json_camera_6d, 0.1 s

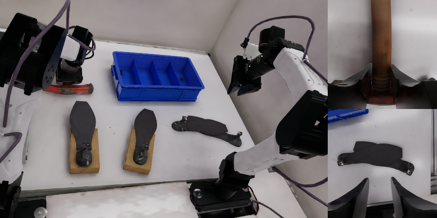R 242 -66 902, -31 22 93, 95 14 28, 36. L -346 -99 940, -47 9 88, 88 -2 47, 27. Camera 715, 30 -65 -69
{"right": {"position": [0.242, -0.066, 0.902], "rotation": [0.065, -0.966, 0.249, 0.949, 0.137, 0.284], "gripper": 0.036}, "left": {"position": [-0.346, -0.099, 0.940], "rotation": [-0.062, -0.995, 0.073, 0.882, -0.020, 0.470], "gripper": 0.027}}

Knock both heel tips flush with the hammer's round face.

{"right": {"position": [0.242, -0.066, 0.902], "rotation": [0.066, -0.967, 0.248, 0.949, 0.137, 0.284], "gripper": 0.036}, "left": {"position": [-0.343, -0.099, 0.944], "rotation": [-0.083, -0.996, 0.038, 0.888, -0.057, 0.456], "gripper": 0.000}}
